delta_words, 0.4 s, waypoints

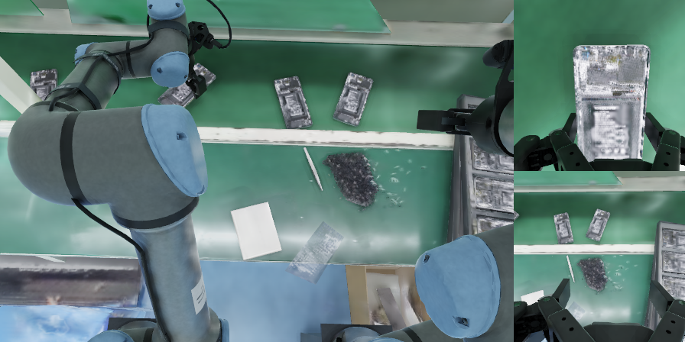R 308 527 287, 1 87 50, 100 1 -5, 88. L -181 940 611, 0 100 0, 77 0 -64, 75. Camera 958, 1 93 36, 100 -1 0

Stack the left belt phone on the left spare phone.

L left 9 up 35 near 21 tipaway 0 close 40
